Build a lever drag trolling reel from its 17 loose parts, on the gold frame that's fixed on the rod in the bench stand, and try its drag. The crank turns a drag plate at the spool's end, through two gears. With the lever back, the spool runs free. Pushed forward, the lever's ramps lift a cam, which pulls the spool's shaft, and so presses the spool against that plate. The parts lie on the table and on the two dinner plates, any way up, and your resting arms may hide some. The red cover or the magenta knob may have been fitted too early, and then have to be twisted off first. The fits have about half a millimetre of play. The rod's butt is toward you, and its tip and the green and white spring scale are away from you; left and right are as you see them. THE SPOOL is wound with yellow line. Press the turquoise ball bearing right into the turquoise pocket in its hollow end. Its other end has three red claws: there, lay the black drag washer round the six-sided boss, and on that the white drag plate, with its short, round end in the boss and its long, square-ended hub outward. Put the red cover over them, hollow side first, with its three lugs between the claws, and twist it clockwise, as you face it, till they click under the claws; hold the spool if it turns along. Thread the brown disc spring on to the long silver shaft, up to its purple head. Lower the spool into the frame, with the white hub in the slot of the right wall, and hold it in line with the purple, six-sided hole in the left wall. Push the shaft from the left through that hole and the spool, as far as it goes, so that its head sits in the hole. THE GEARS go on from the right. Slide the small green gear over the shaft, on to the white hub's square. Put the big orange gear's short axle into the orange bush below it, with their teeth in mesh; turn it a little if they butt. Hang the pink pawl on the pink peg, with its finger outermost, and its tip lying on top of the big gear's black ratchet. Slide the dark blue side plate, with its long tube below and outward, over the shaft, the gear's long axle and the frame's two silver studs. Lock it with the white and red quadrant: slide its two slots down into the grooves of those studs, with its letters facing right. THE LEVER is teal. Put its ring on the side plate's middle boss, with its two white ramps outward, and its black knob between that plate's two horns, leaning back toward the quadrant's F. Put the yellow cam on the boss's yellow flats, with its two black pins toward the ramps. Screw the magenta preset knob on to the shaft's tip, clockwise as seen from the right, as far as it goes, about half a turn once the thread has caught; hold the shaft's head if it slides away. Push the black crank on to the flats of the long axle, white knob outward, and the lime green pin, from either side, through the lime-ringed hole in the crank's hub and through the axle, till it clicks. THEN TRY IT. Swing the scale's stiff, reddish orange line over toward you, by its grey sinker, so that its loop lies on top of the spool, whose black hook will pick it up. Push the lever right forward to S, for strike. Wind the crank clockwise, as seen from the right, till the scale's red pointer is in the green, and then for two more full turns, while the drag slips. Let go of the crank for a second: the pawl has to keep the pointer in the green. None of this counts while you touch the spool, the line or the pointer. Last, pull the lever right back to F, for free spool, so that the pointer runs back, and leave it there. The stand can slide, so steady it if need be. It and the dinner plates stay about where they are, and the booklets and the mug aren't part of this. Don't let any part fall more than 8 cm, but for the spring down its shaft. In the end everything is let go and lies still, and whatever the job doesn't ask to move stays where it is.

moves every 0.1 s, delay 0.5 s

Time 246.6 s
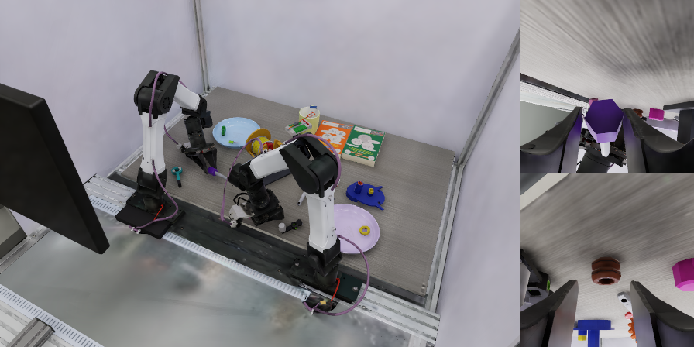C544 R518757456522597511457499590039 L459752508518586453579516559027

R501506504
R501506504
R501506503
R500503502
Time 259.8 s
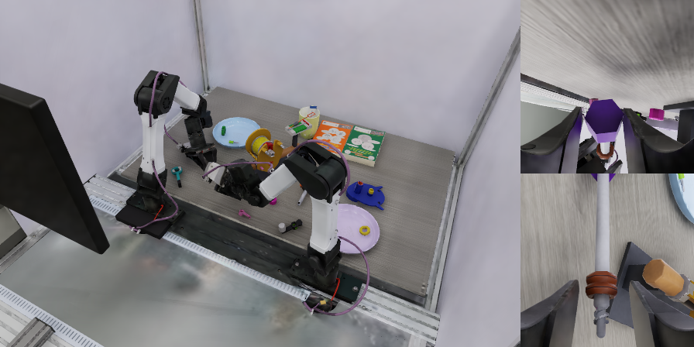C544 R476738484453544576540434563040 L459752508518586453579516559027

R502502499
R502502500
R502502500
R502502499
R501502499
R501502499
R502502500
R502502500
R502502500
R501502499
R501502499
R501502499
R501502500
R501502500
R501502500
R501501499
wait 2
R508497489499499500500
R515493478498498500500
R524483473499496503500
R528471473501494507500
R517474482502494508500
R520478493502494510500
R523484501501493510500
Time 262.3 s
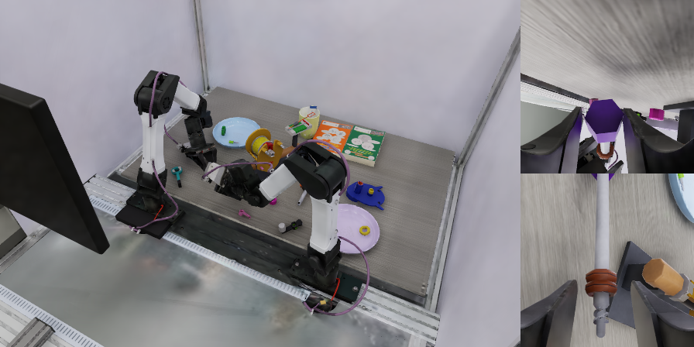C544 R478739483454546576539434564040 L459752508518586453579516559027

R524488502501493509500
R523479507505493513540
R518475508507491515540
R515476508507490515536
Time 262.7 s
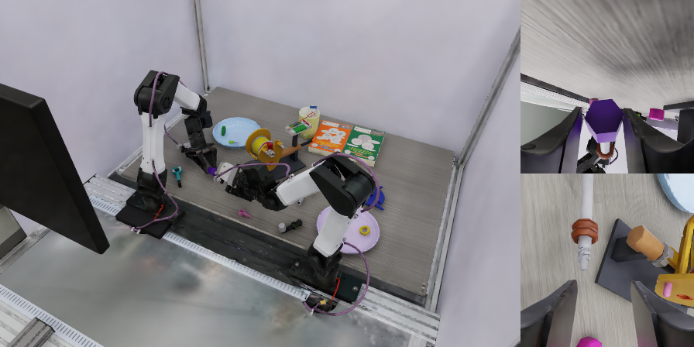C544 R485730477449540576542434562040 L459752508518586453579516559027

R520478513508493514509 L501493503498498497490
R518479515509493513505 L502486507497496493490
R522484516508495513500 L503480510497494490490
R512488511507494510500 L502482509497495491490
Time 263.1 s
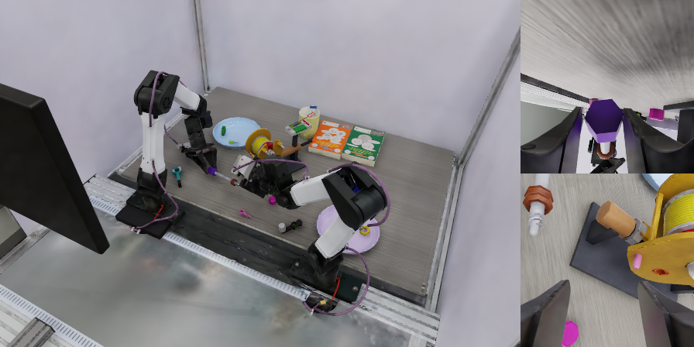C544 R497727481447535577549439562078 L459752508518586453579516559027

R511495512506494510500 L502480511498494490490
R511499514505493511500 L503477515498493488490
R517502517504494513500 L503475520499492487490
R512497512504495511500 L504471528500489484490
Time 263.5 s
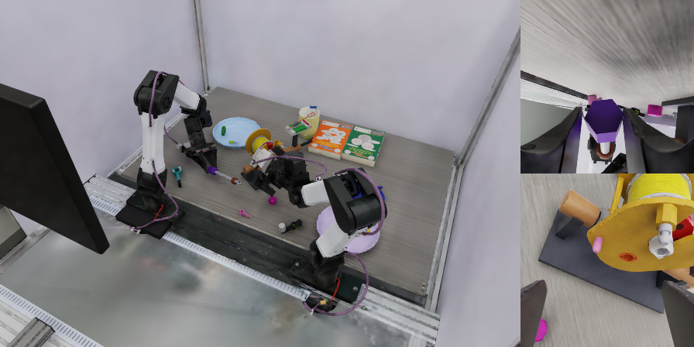C544 R508723487446526580557441558086 L460750509522585452578514561027

R497488503506493508500 L505469532499488482490
R486482497507492506500 L507468535498486480490
R487485496506493504500 L508469539498485479490
R489490495504494504500 L508478526498490484490
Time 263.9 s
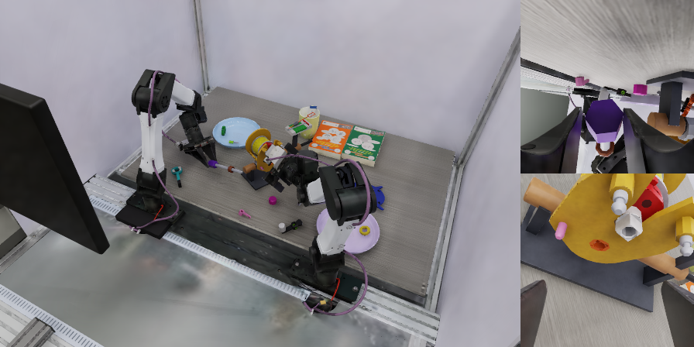C544 R517727493446522581562445556086 L460745514533582453574508567027

R490492495503495503500 L509478527498489483490
R492495495502496502500 L510478531498489482490
R494497497501497501500 L508481528498490485490
R496498498 L508481535499488484490
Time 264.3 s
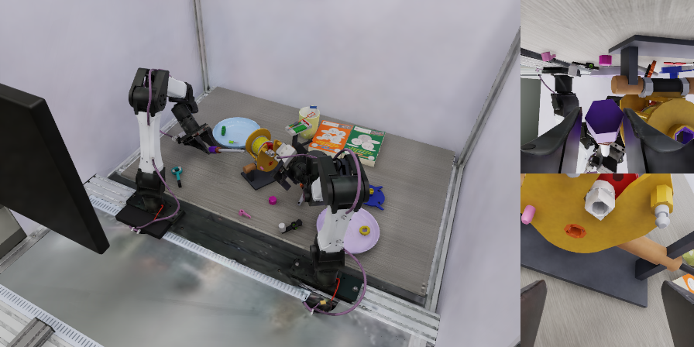C544 R519726495444517581564446555086 L461736525551576460564497577027

R499499499 L509481537498487483490
L509483533499488485490
L508485536499488485490
L508487534500489486490
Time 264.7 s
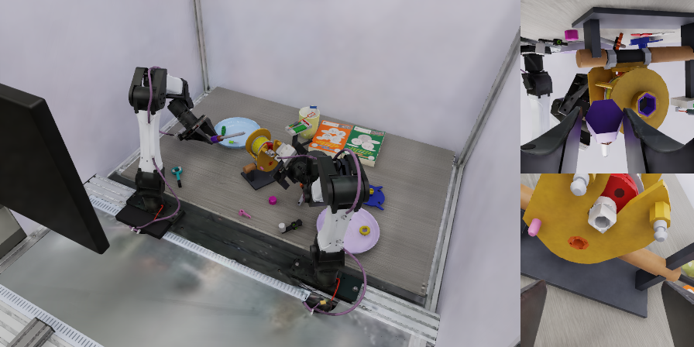C544 R517724495441514579563446556086 L463731534565568465555490583027

L508487537501489486490
L506490529501491489490
L505491526501492490490
L505491524501493491490
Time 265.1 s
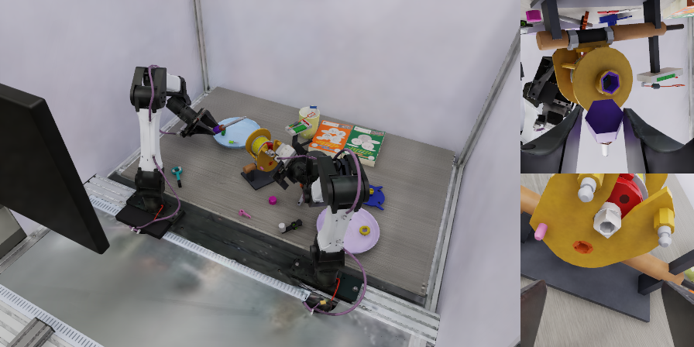C544 R516724494440513579562446557086 L465728542575559470546486588027

L505491525501493491490
L504492524502494491490
L503492522502494491490
L503492521502495491490
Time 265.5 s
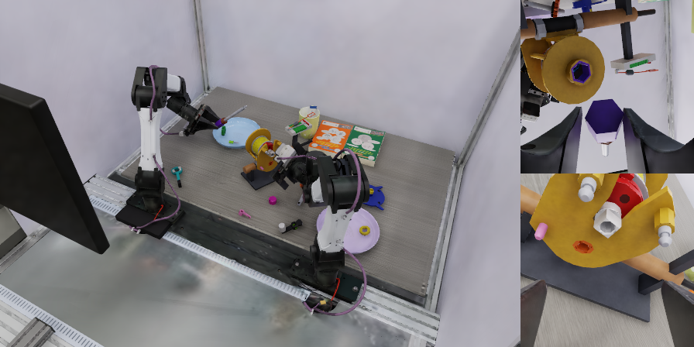C544 R516723494440513579562446557086 L467726548581553475539484591027

L503493520502495492490
L503493520502495492490
L502493517502496493490
L501493514502496494490
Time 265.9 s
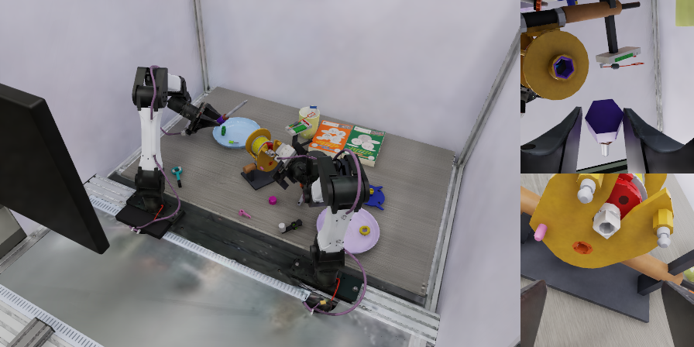C544 R516723494440513579562446557086 L468725553584549478534483592027

L500493512502497495490
L500494510503498495490
L500494509503498495490
L500494509503498495490
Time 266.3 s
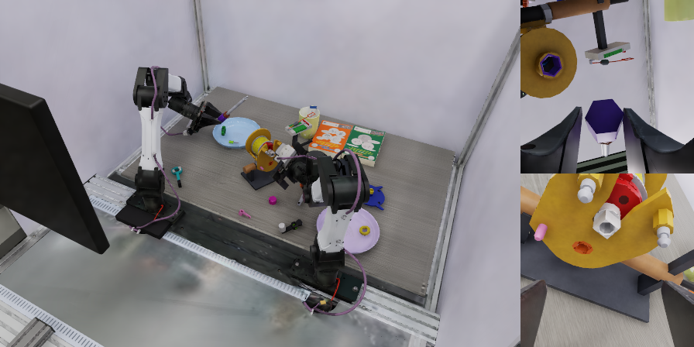C544 R516723494440513579562446557086 L469725555586546480531483593027

L499495509502498496490
L499496507502499497490
L500498504
hold
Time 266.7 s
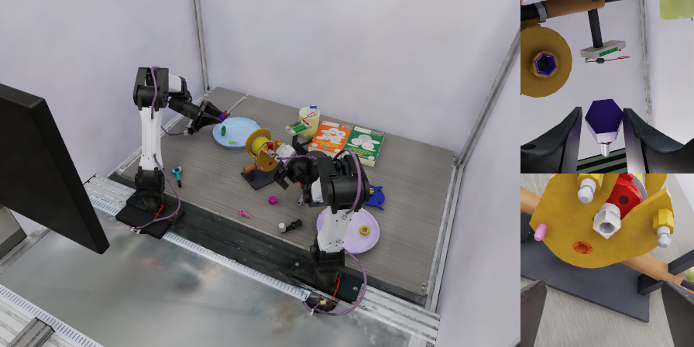C544 R516723494440513579562446557086 L469724556587546481530482594027

hold
hold
L500501498
L500501498
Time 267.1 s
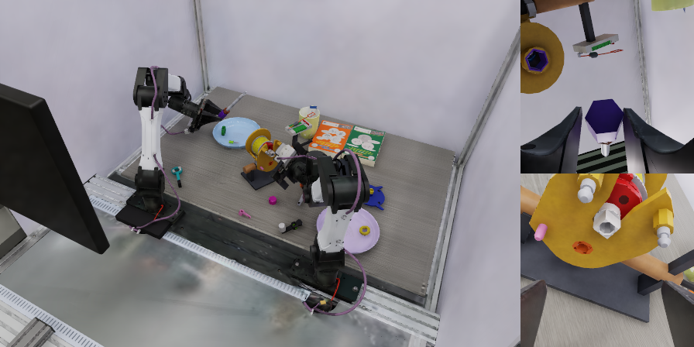C544 R516723494440513579562446557086 L469723559589543483528479594027

L500501498
L500501498
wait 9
L501504500505502504490
L501507502511505508490
L502508506517507512490
L502507510523508514490
L504505512525509514490
L504505513527509515490
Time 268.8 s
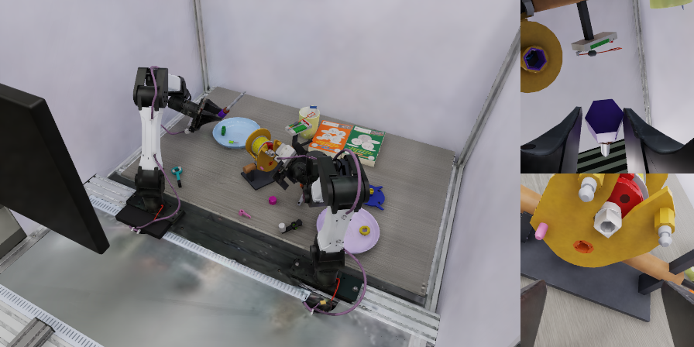C544 R516724494440513579562447557086 L469723559589542483528478594027

L503503515528509515490
L502501517530509515490
L502498519531509515490
L502496520532509514490
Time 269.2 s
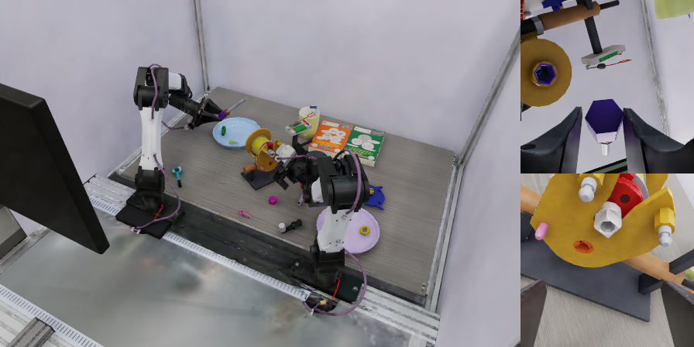C544 R516724494440513579562447557086 L470725560584552484536469588027

L502493521533509514490
L502490522534508514490
L503486523534508513490
L505484524533507512490
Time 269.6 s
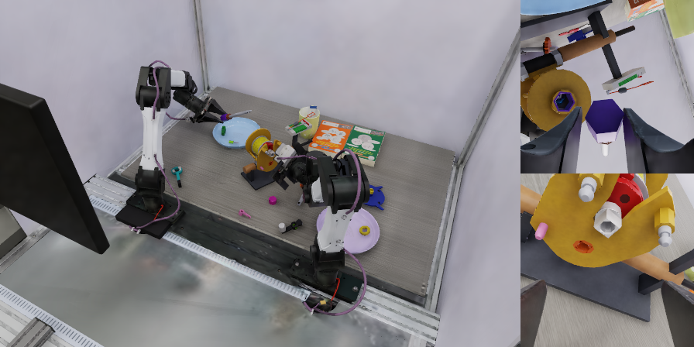C544 R516724494440513579562447557086 L471728561576564487548459578027

L506484519529506510490
L506484515524504508490
L506484511521503506490
L505486508518501505490
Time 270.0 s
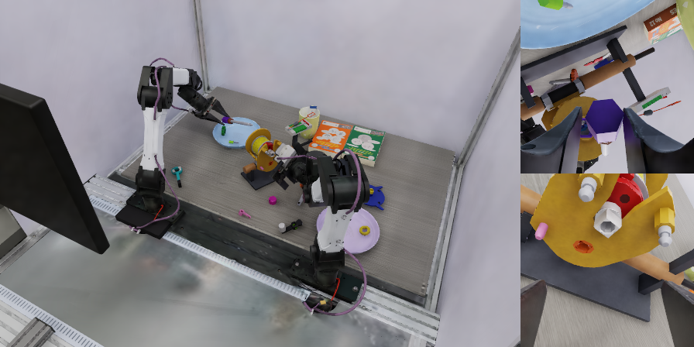C544 R516724494440513579562447557086 L473729562567574494560451563027

L504489505516501504490
L504492504514501504490
L504492505513501504490
L502492508512500503490
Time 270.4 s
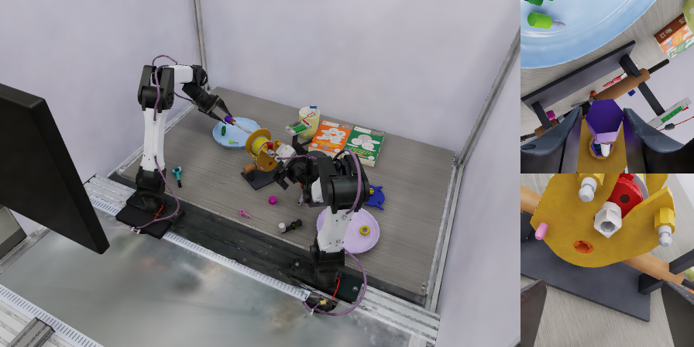C544 R516724494440513579562447557086 L476728563562578501567446550027

L500491509511499502490
L499490510511499501490
L499490510510499501490
L499490510510499501490
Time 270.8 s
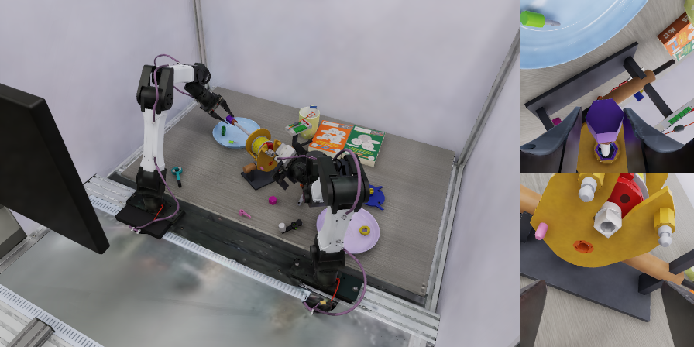C544 R516724494440513579562447557086 L477727561560580504570445546027

L499490509509499501490
L500493507507499501490
L500498504503499501490
L501503501
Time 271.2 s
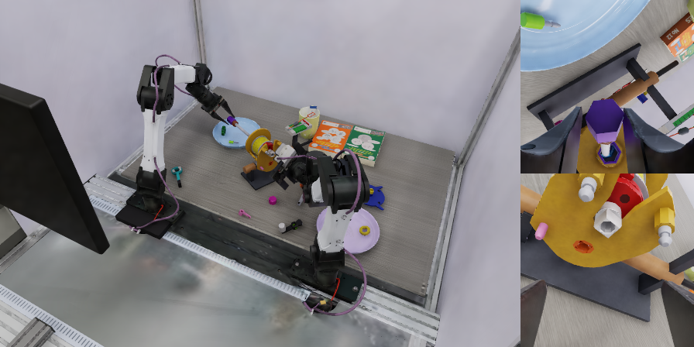C544 R516724494440513579562447557086 L478728561560580505570444544027

L501504499
L501504498
L500503499
L500503499
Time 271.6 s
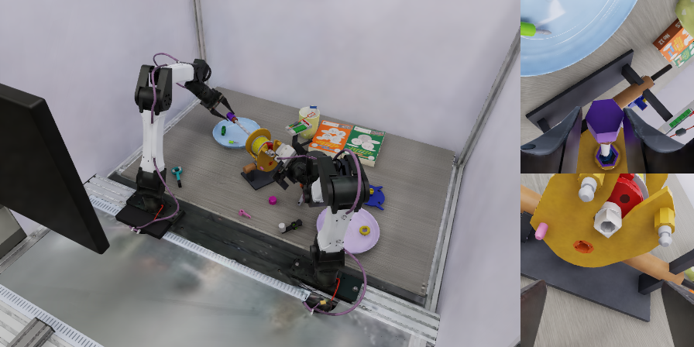C544 R516724494440513579562447557086 L477724564559580513570441540027

L500502499
L500502499
L500502499
L500502499
L500502499
L500502499
L500502499
L500502499
L500502499
L500502499
L500502500
L500502500
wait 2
L500498501
L500498501
L500498501
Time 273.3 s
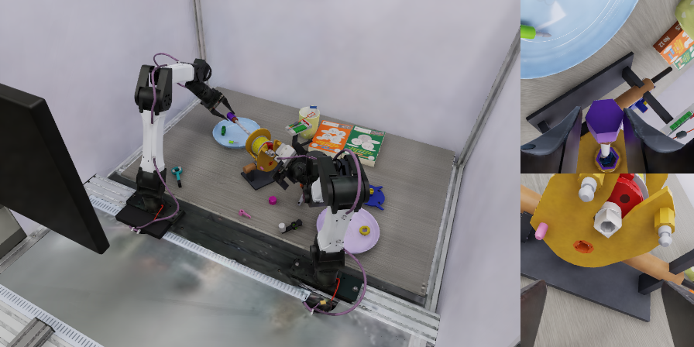C544 R516724494440513579562447557086 L477725564558580513571442540027

L502497500502501499490
L504496500502500498490
L506496497
L508496495
L509496492
L510493490503501498490
L510490491504501498490
L510488490505501498490
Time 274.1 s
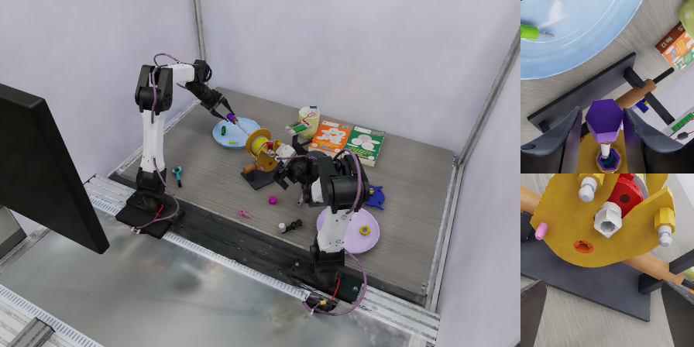C544 R516724494440513579562447557086 L477725564558580512571443541027

L508487493506501498490
L509488491505501499490
L510489488504501499490
L511490488503501499490
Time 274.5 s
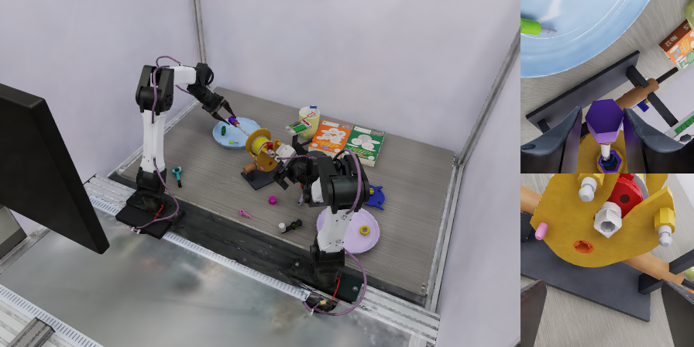C544 R516724494440513579562447557086 L479728560558581509571444544027

L512491486
L513491484501503499490
L514492482500503499490
L515491480500503498490
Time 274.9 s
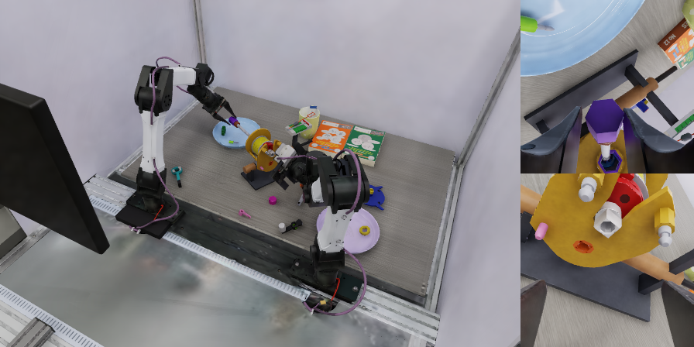C544 R516724494440513579562447557086 L479727560558580512570442542027

L514491480500503498490
L514491480499504498490
L514491480498504498490
L514492480498505497490
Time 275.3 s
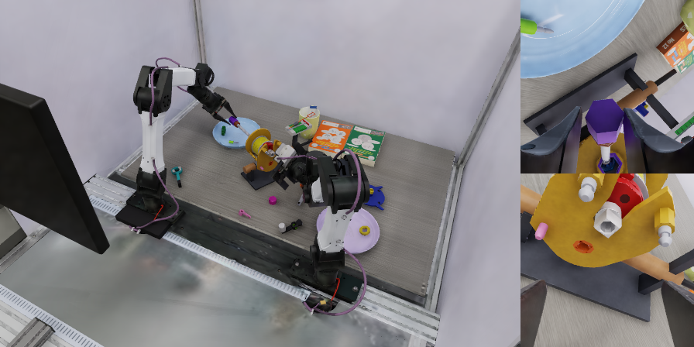C544 R516724494440513579562447557086 L479727561557580515570442541027

L514491480498505497490
L514491480498505497490
L514491480498505497490
L514491480498505497490
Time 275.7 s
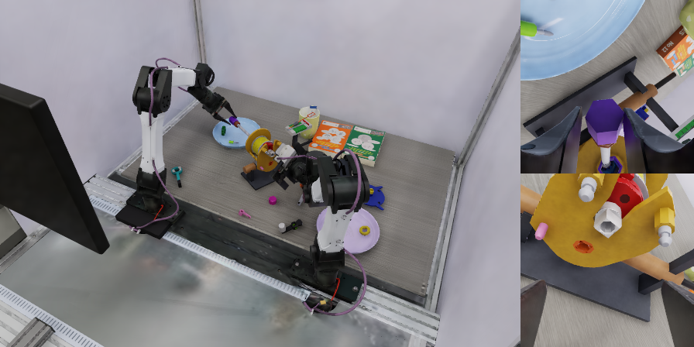C544 R516724494440513579562447557086 L479727561557581517570442541027

L512491483499504498490
L509491487499503499490
L509491487499503498490
L507490490500503499490
L506490492501502499490
L504489494
L503489497502501500490
L501489499
L499488501503501501490
L499488501503501501490
L500488501503501501490
L500489501503501500490
L501489502504501500490
L501488503504501500490
L501488503504501500490
L501489503504501500490
L501490503505501500490
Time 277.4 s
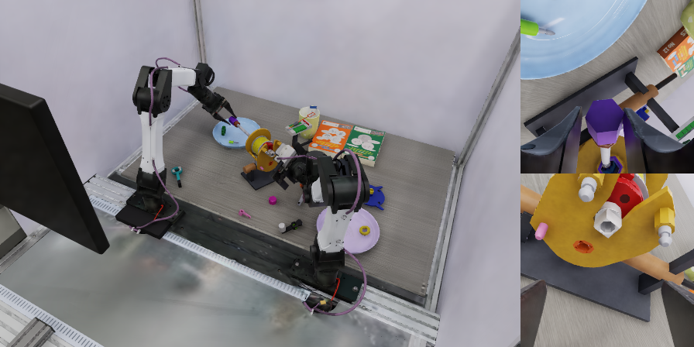C544 R516724494440513579562447557086 L479727560556581516571443542027

L500492502504501500490
L500493502504500500490
L499495502
L499498502
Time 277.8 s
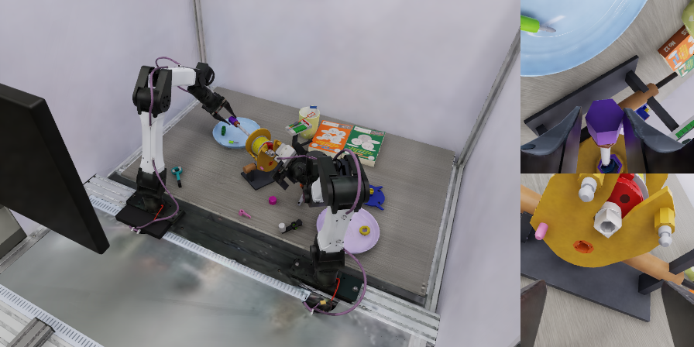C544 R516724494440513579562447557086 L479726560556581516571443542027

L500501502
L500503502
L500503501
L500503501
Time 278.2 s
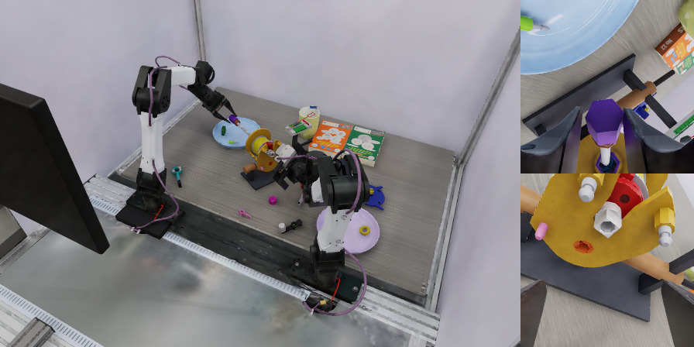C544 R516724494440513579562447557086 L479724560556581518571442540027

L500503500
L500504500
L500504499
L500504498
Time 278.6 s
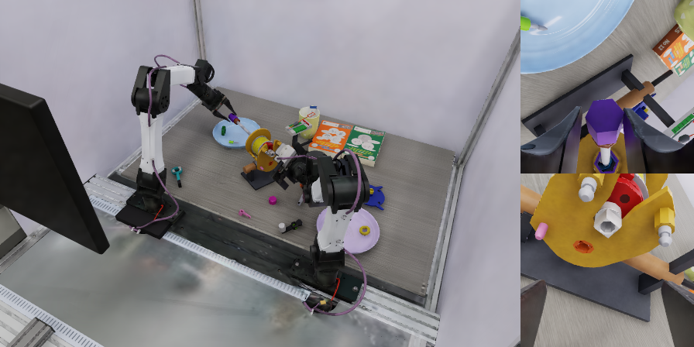C544 R516724494440513579562447557086 L479723561556581519571441540027

L500504498
L500504498
L500504498
L499504498
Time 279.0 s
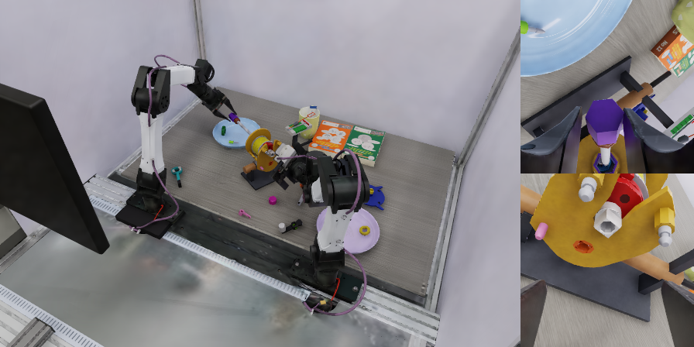C544 R516724494440513579562447557086 L479723561556580520571441539027

L499504498
L500503499
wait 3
L501501500
L502501499
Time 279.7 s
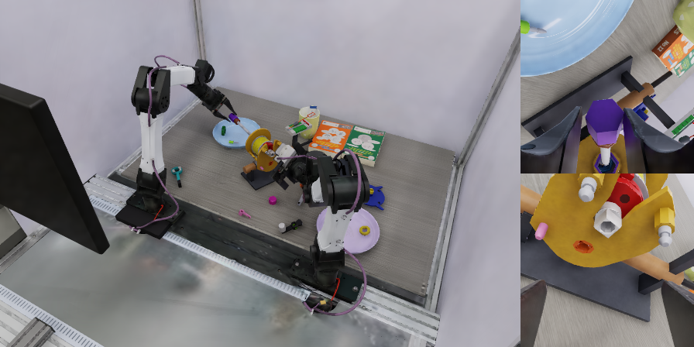C544 R516724494440513579562447557086 L479724561556580520571441539027

L503501498
L503501497
L503501496
L502501496
L502499496
L502497497
L502496497
L502495497
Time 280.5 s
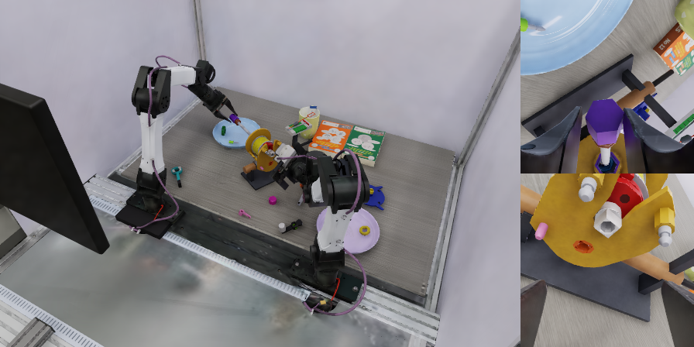C544 R516724494440513579562447557086 L480724560556581519571441539027

L502495496
L502494496
L503493495
L503493494
